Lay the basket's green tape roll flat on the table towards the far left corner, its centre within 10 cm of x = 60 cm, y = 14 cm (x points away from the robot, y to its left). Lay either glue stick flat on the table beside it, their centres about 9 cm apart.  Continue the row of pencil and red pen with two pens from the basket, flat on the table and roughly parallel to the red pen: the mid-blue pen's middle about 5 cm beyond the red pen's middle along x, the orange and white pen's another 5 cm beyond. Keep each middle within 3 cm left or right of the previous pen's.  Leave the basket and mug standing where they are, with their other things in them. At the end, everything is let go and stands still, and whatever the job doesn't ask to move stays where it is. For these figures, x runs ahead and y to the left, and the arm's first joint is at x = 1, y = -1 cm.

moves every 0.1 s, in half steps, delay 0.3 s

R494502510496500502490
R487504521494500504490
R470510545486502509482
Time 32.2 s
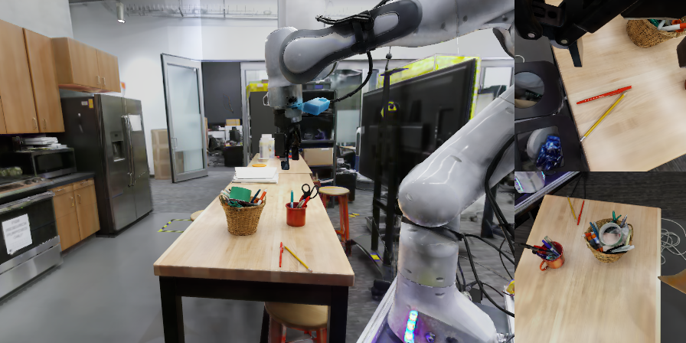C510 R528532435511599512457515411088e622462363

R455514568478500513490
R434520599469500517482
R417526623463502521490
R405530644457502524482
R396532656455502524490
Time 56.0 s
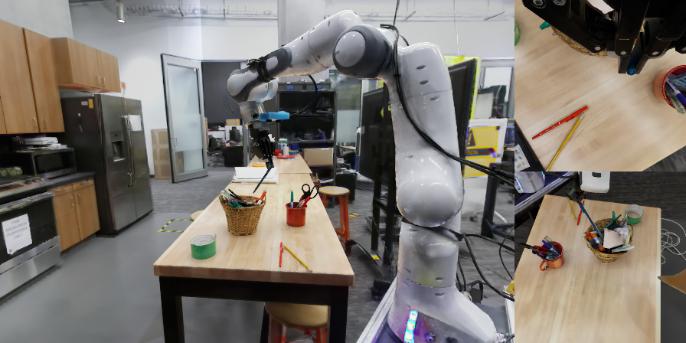C510 R517541488530593478440501420010e571462410

R500498494
hold
hold
hold
hold
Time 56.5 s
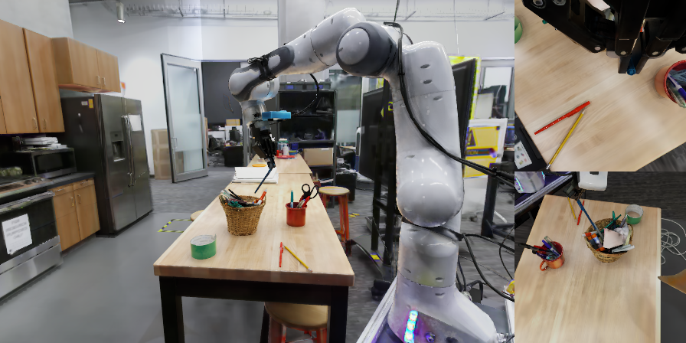C510 R518540486530593478440500420010e572462409

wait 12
R498498502
R498498502
R496502496504504504490
R496504490508508506490
R493512476521520515490
R494520458529530521490
R499526432541540530490
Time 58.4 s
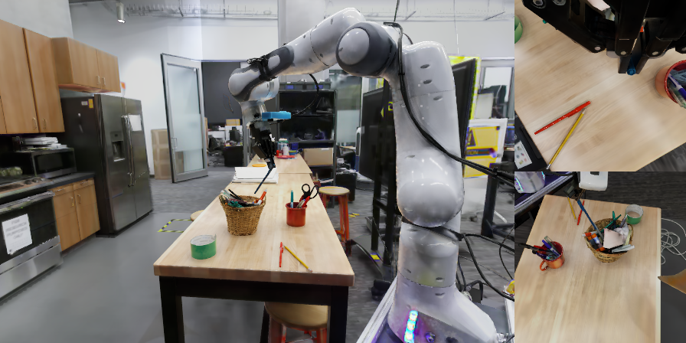C510 R517541487529593479440500420010e574461408

R505528410549548536490
R508530396556552542490
R516532389560554542490
R522540387560554540490
R524546387559554538490
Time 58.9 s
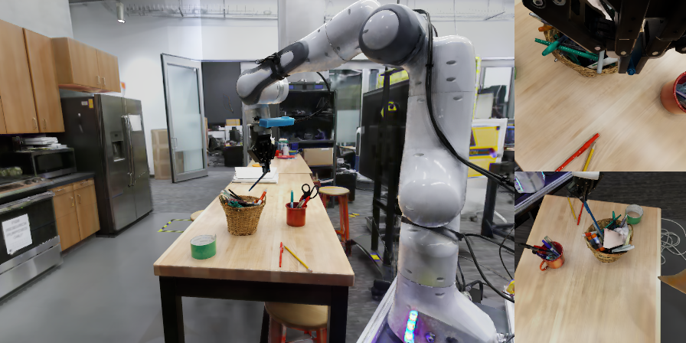C510 R511545482509600497422505438010e585457397

R524564387555556530490
R524580389549558524490
R522602389543560516490
R520616393536562511490
R518626405530558505490
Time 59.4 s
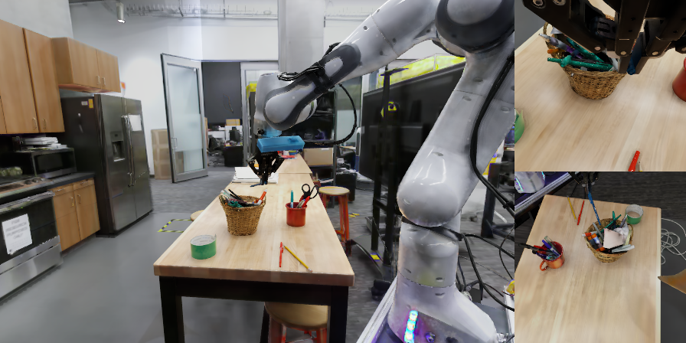C510 R509552466493596527406503467010e602455379

R515630419526552503490
R512632442520538501490
R508636458514528501490
R507630474506516502490
R505622484502510502490
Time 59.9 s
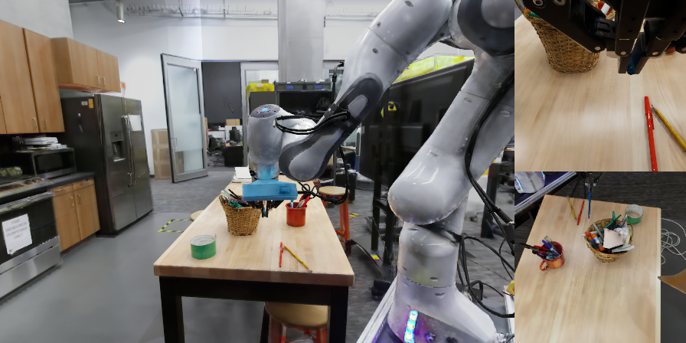C510 R509576444503588548400501505010e596456370

R504602492
R500586494
R494564496
R492550496
R494534498
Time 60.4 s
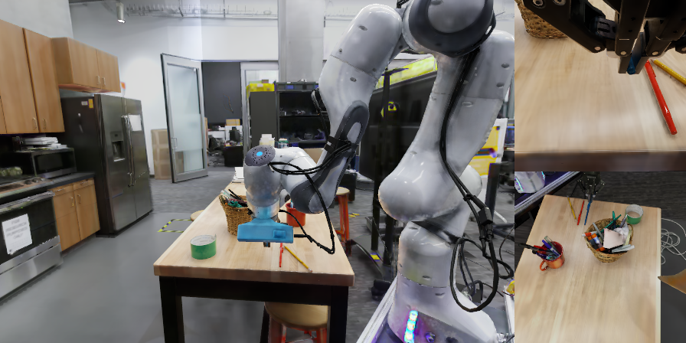C510 R511596441507586550401500513010e582456379

R496526498
R500516500
R502510500
R504506500
R504504502
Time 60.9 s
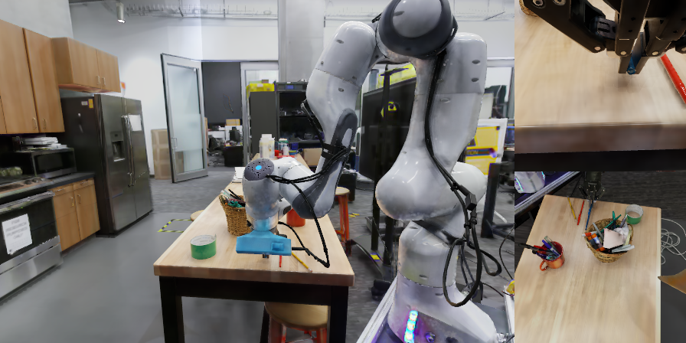C510 R510602440506587548401499514010e577457389

R506502502
R506500502
R506500502
R506500502
R504500502
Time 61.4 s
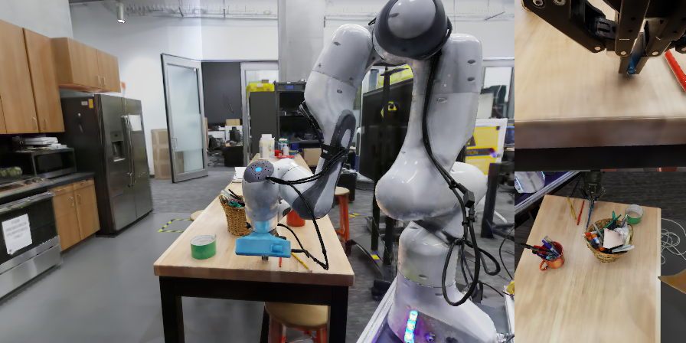C510 R509603440506587549401499513010e576457390

R504500500
hold
hold
hold
hold
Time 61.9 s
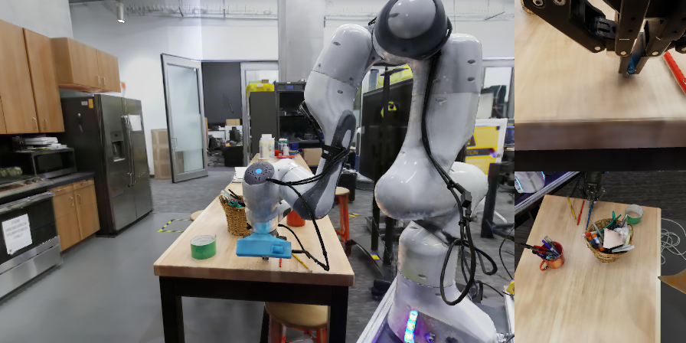C510 R510603440506587550401500513010e576457390

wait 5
R500500500500500500515
R500500500500500500515
R500500500500500500515
R500500500500500500506
hold
hold
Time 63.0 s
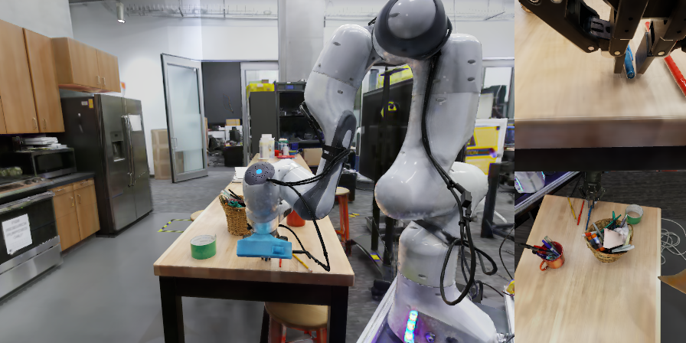C510 R510603440506587550401500513025e576457390

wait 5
R500490500
R500482500
R498462508498496498500
R499442514496492498500
R495412532490482496500
R494390546486474497500
R491372568482464495500
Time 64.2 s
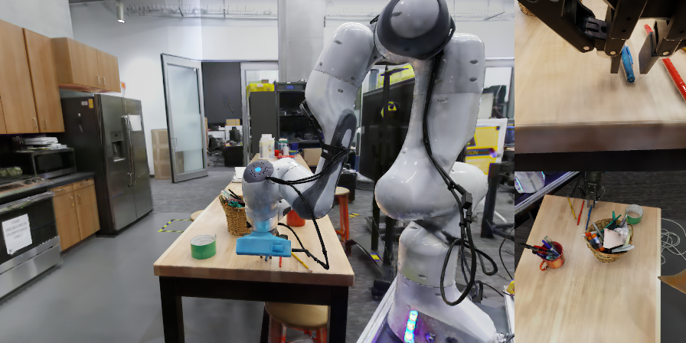C510 R510601441507587549401501514025e578457387

R487364583478456493500
R483366593474450491500
R482372599469448487500
R480388603465444481500
R476402607461440477500
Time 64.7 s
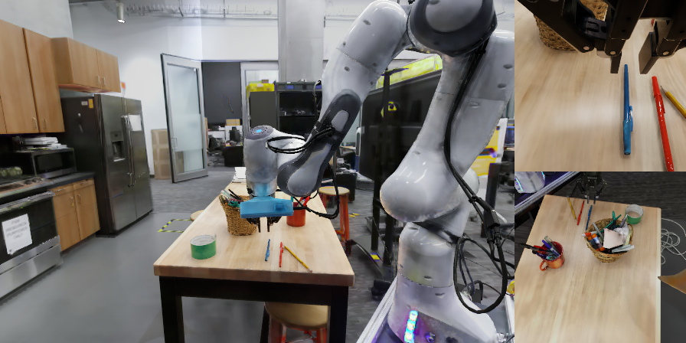C510 R508579454503592540400505495025e587455378

R470434615459436472500
R465464625459432470500
R459506632459432466500
R455536636461432463500
R457562624465440467500
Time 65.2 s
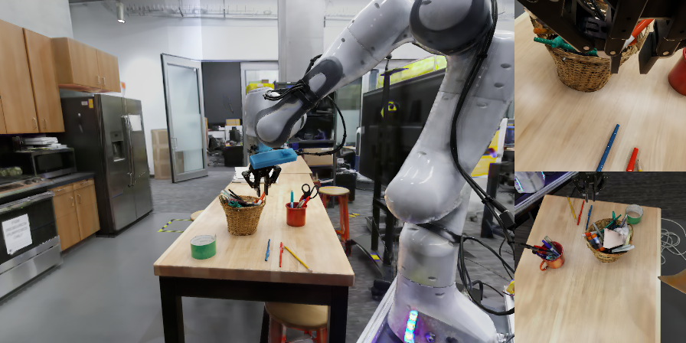C510 R508559474505597524409514460025e589455386

R460574616471448471500
R471570593479462479500
R481560575485472483500
R490542552490482488500
R495528536494488492500
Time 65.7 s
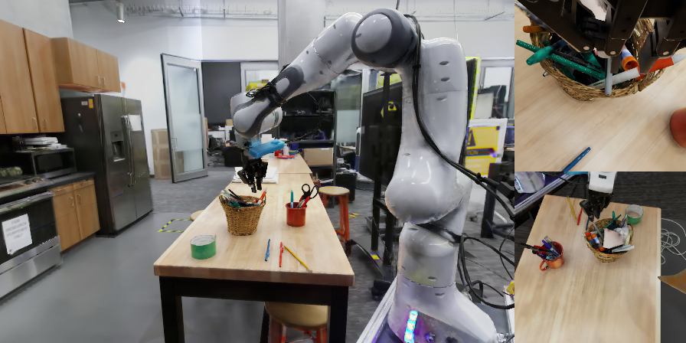C510 R502566493516598511431519430025e575460406

R499514524496492494500
R503508518496492494500
R507506516496494496500
R507506514496494496500
R507508514496494496500
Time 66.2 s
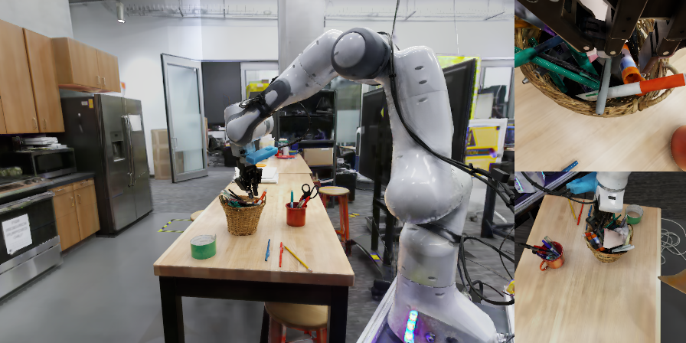C510 R500571498519598509435519426025e569464414

R507508514496494496500
R504508512498494496500
R502508510
R500506506
hold
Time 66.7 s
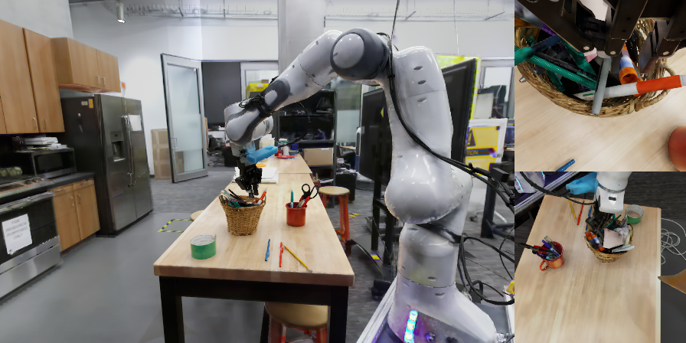C510 R501571499520598508437519425024e569464414

hold
hold
R500496498
R502498498
R502498496
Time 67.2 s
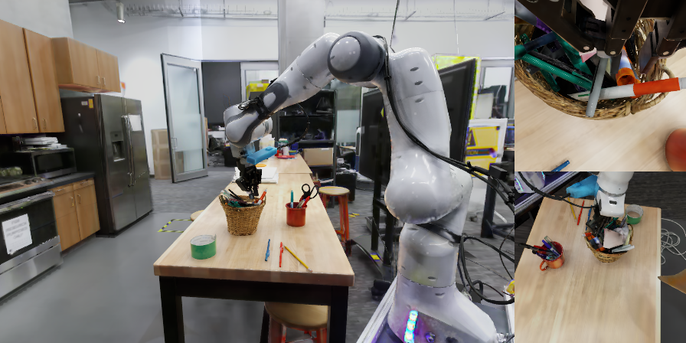C510 R501571500521597508438520424024e568465416

R502498496
R502498496
R502498496
R502498496
R502498496
R502498496
R502498496
R502498496
hold
hold
R502502496
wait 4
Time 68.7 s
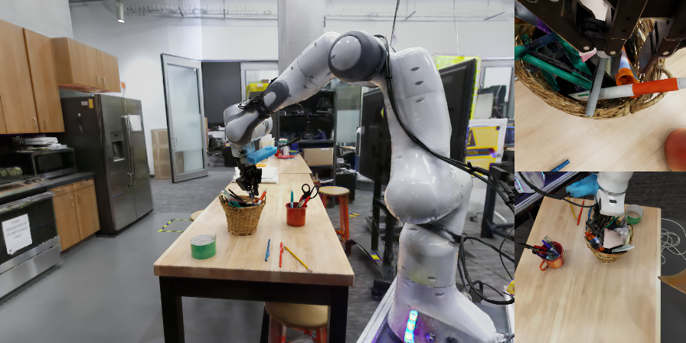C510 R501571500521597508438520424024e568465415

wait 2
R498504502
R500508504
R502514504
R502518506
R502522506
R500522510
R500522512
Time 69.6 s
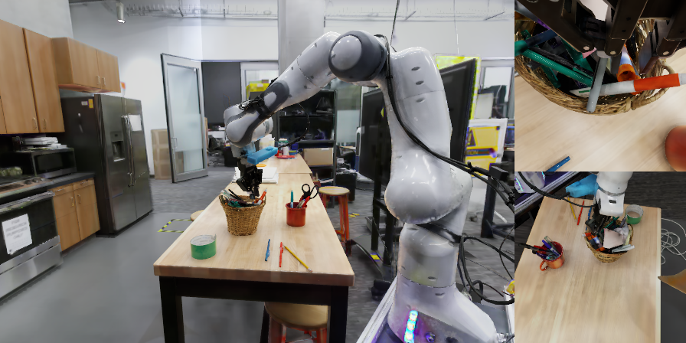C510 R502572499522597508438520424024e568465415

R501522514
R499522514
R501524514
R501522514
R503520514
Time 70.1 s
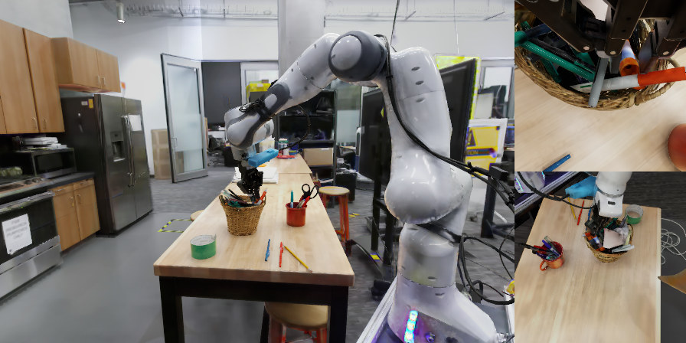C510 R502574498521597508439520424024e568465415

R503518514
R503518514
R503518514
R503518514
R500516512
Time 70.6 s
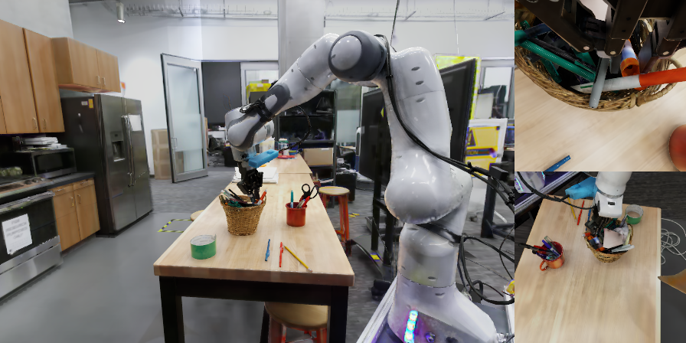C510 R502575498521597508439520423024e568465416

R496508508
R494502506
R496500504
R496498504
R496498502
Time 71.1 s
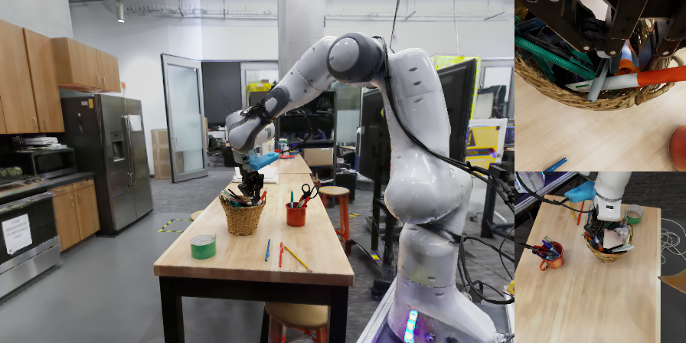C510 R503577500521597508438520424024e568466416

R496498502
R496498502
R496498502
hold
hold
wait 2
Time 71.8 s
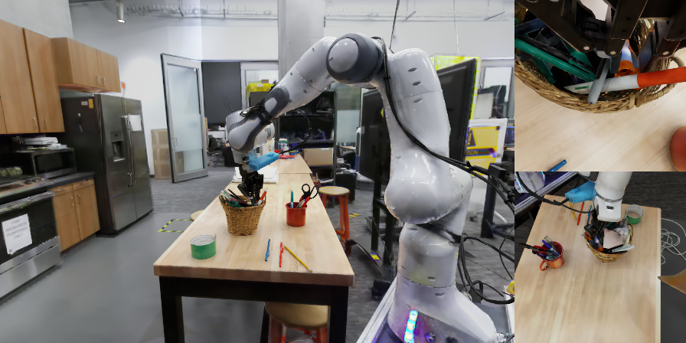C510 R502577500521597508438520424024e567466417

hold
hold
hold
hold
hold
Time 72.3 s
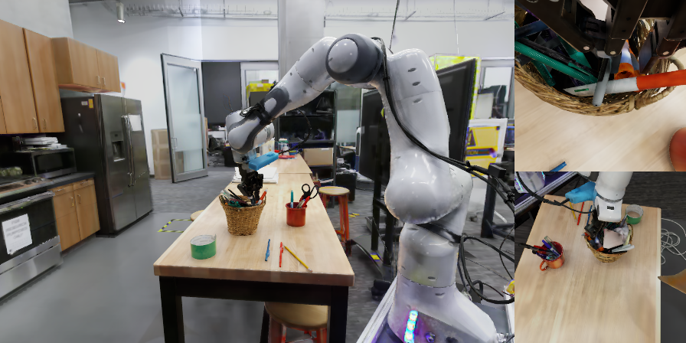C510 R502577501521597509438520424024e567466417

hold
R502498496498500500474
R502498498498500500474
R502498498498502500478
R504500498498502500485
R504500498498502500485
R504500498498502500485
hold
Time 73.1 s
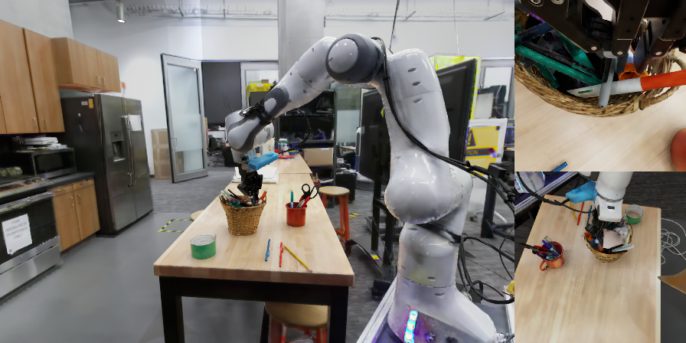C510 R502577500521597508438520424015e567466417

hold
hold
hold
R498496498
R498494498
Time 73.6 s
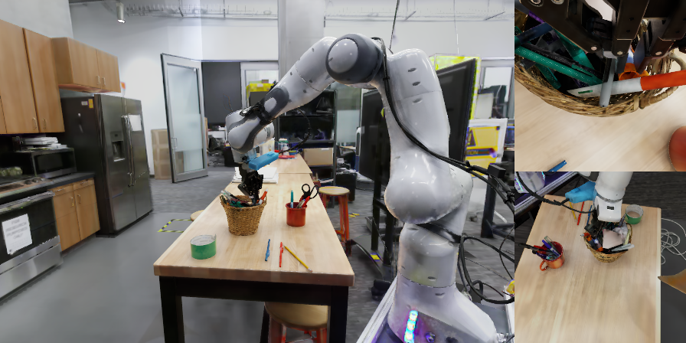C510 R503577500521597508438520424014e567466417

R498486500
R496480500
R498472498
R500468494
R507464486
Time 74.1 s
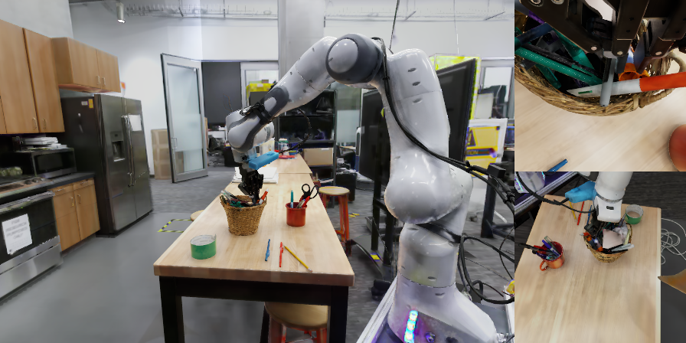C510 R503576500521597507437519425014e568466417

R513460477
R521450469
R529440461
R527424463
R525408465500494502490
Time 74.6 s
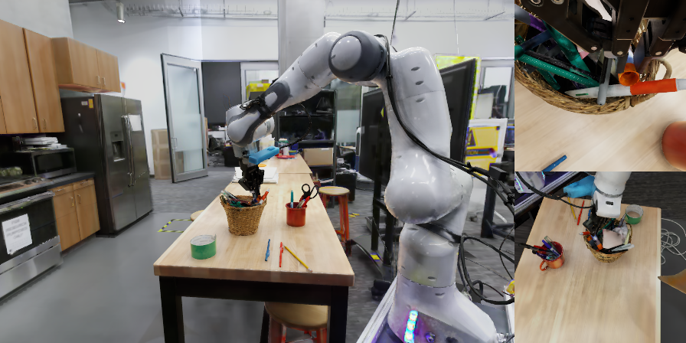C510 R504570500522597507436520426014e570464414

R517416473500492502490
R513430479500492502490
R506460488500492502490
R502482492500492502490
R498498496498492502490
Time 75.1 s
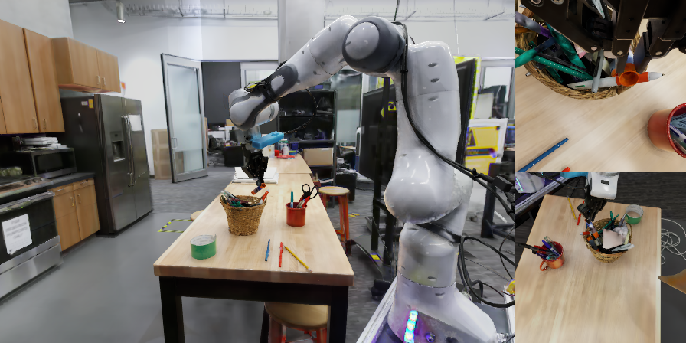C510 R508555495522597507435520426014e574460408

R498504496498494502490
R498504496498494502490
R498504496498494502490
R498502498500494502490
hold
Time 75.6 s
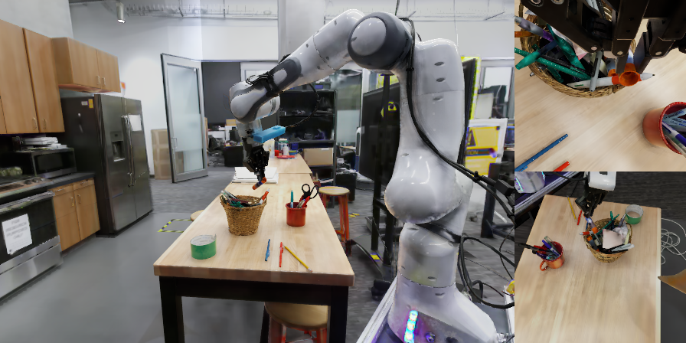C510 R508553494522597508436520426014e576459406

hold
hold
hold
hold
hold
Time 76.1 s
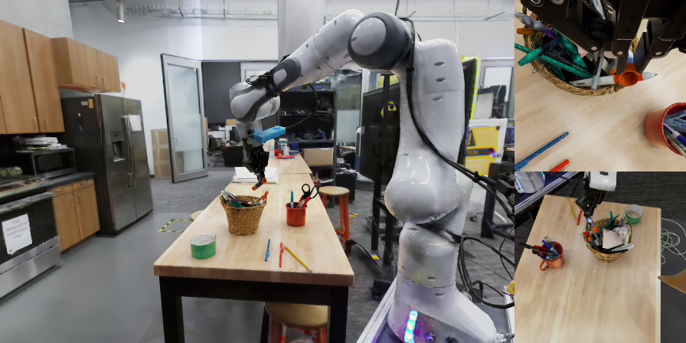C510 R508553494522597507438520424014e576459406

hold
hold
hold
hold
hold
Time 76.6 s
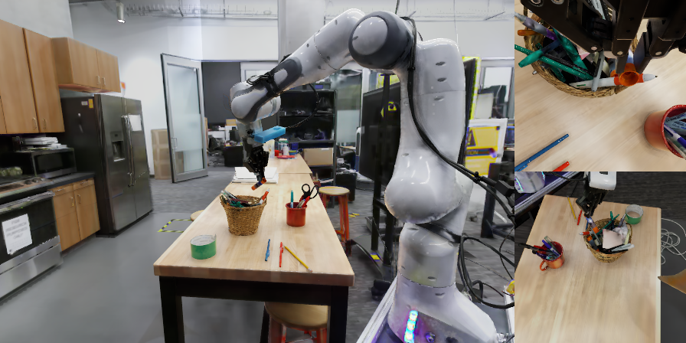C510 R508553494521597508438520424014e576459405

hold
R492498490500500506490
R483496479502502512490
R464488447507502524490
R449480420513504536490
R432480386518506545490
R425480363520510551490
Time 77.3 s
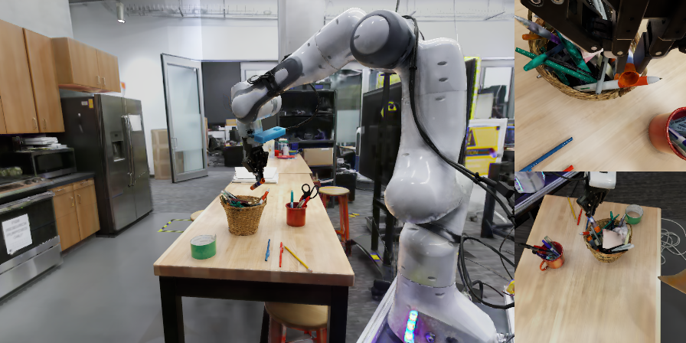C510 R505553493515598509436517425014e578458402

R431506357520510549490
R441530358518510543490
R458572382513508532490
R468600405509508524490
R480622441505508514490
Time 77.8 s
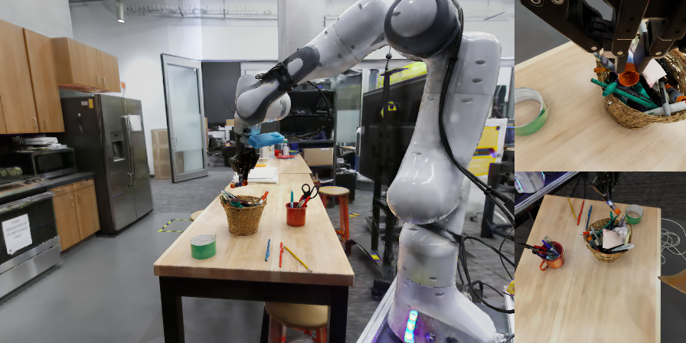C510 R488552472485597520432504427014e586455390

R487634466500506508490
R488638488
R484642503
R482634509
R478626509
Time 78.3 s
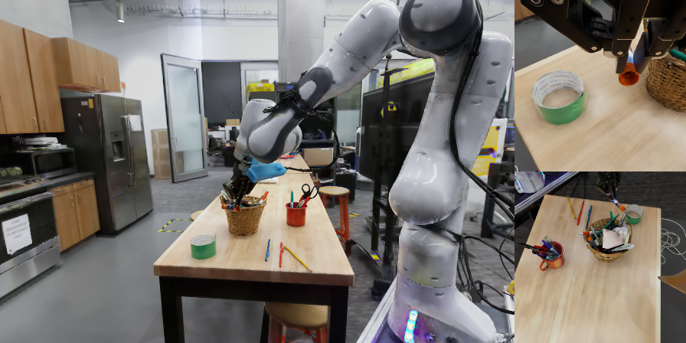C510 R486570459475594524430500428014e586455387

R478606509
R476588509
R476564513
R475548515
R474534513
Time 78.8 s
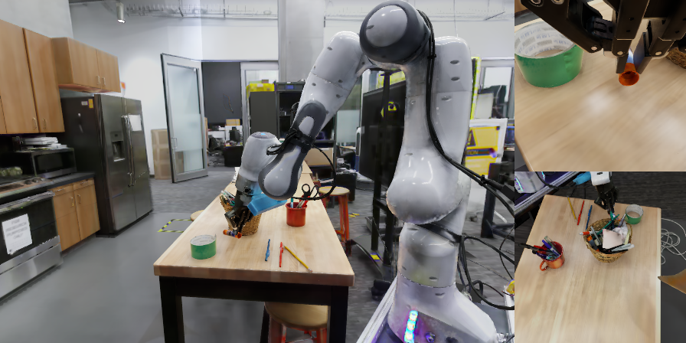C510 R486594458475594524430500428014e575459401

R476526509
R478518507
R482518507
R484518507
R484518507
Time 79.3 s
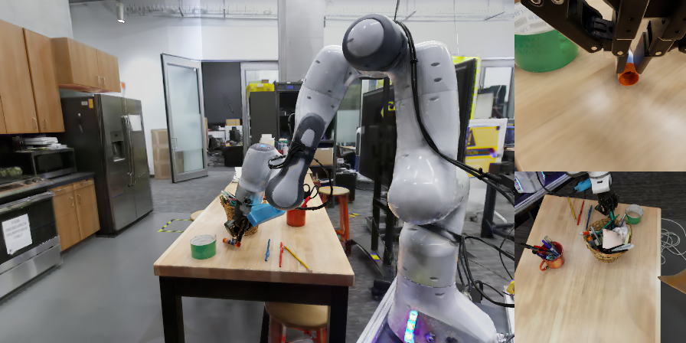C510 R485599459474594524430499429014e571461406

R484518507
R484516507
R486516505
R486516505
R488516504
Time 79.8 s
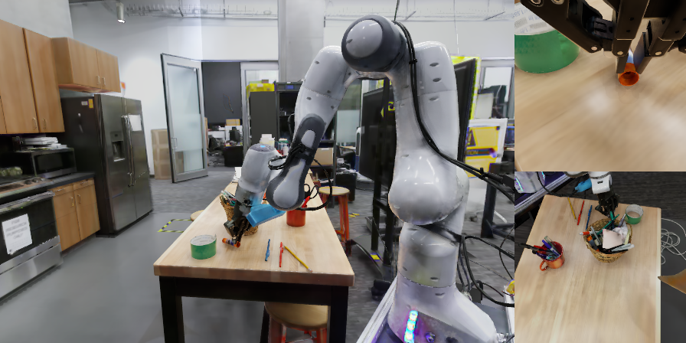C510 R485599459474594524430499429014e570461407

R492514504
R496508504
hold
R504500502
R506500500
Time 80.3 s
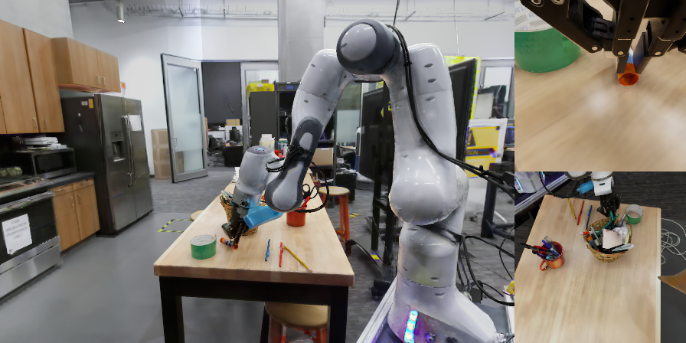C510 R482601460474594524430499429013e568463409

R506500500
R506500500
R506500500500500498520
R506500500500500498520
R506500500500500498520
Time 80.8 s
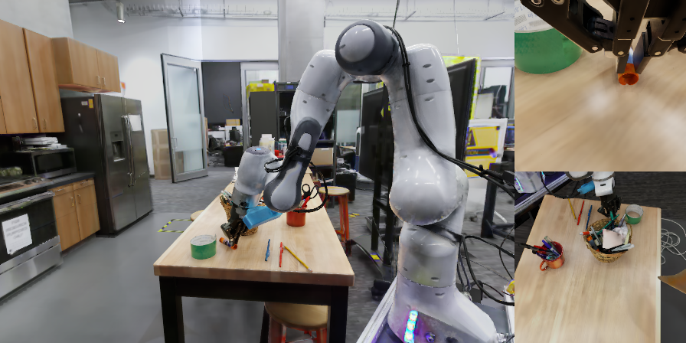C510 R482601460475594524430499429013e568463409

R502496500500500500511
R498492500
R498490500
R498490500
R500492500
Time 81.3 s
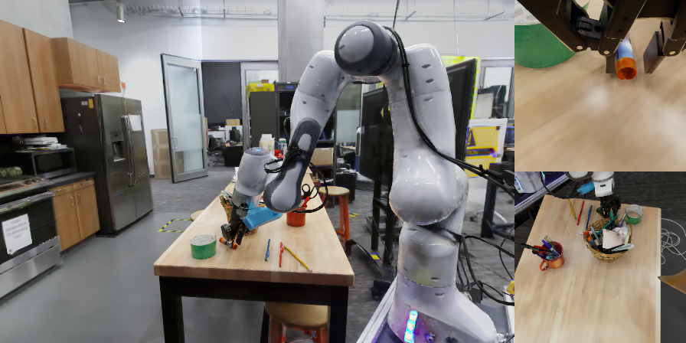C510 R483602460476594524429500429033e568463409

R500492500
R502492498
R502494498
R502496498
R504490498
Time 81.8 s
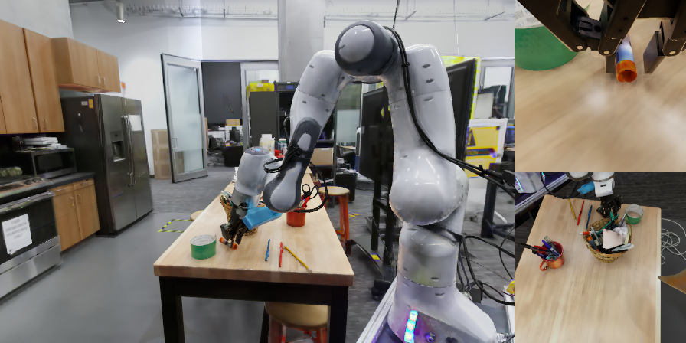C510 R483602460476594524429500429033e568463409

R506484498
R508460498498492498500
R510438500498484494500
R514414503496472490500
R516418499496470490500
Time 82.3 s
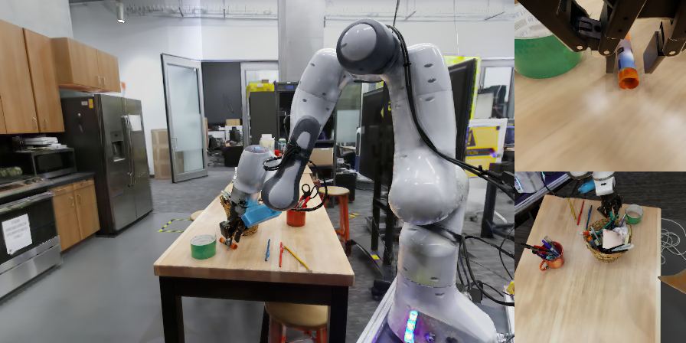C510 R482599460475594523429498429033e570462407

R518396499494458488500
R516374501489438484500
R512348510483422481500
R513340528481412477500
R520346545479406475500
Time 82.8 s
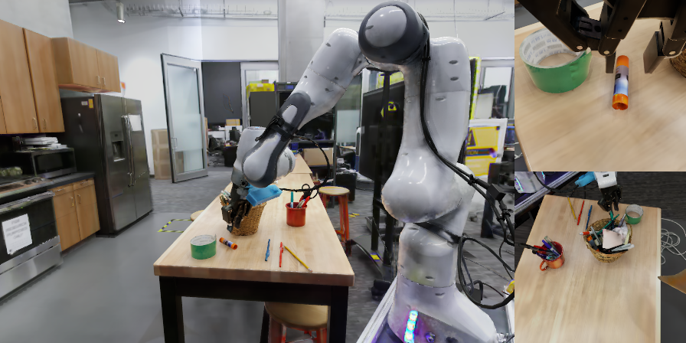C510 R484584460478597513445498417033e576458398

R533376575481406473500
R542406598483406473500
R557448632487408468500
R566480658493408464500
R569508672497412464500
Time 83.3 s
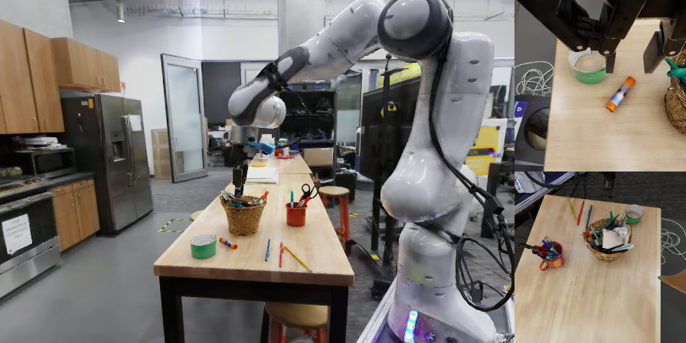C510 R489557463491599494492493401033e582456393

R569524674499416464500
R560536660501428470500
R553540644501438474500
R540540615501454480500
R530538593503466484500
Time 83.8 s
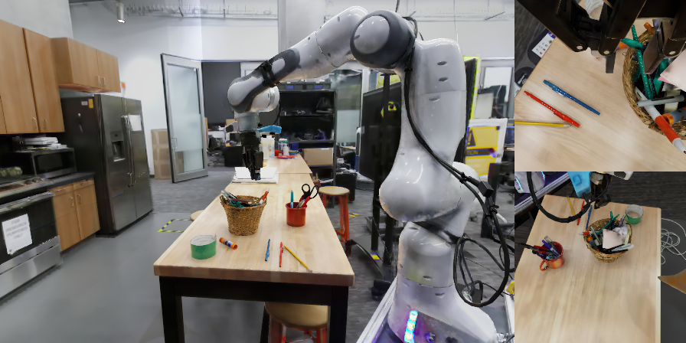C510 R505552488518598493548485414033e576460407

R517530567504480490500
R510524552504488494500
R504518540504494496500
R503514536504496496500
R501512534504496498500
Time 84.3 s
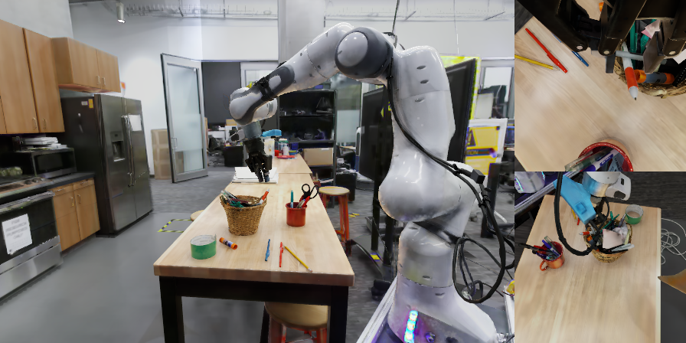C510 R511557500527596497563480425033e572464416

R501514534
R501514534
R501514532
R501514530
R497512522
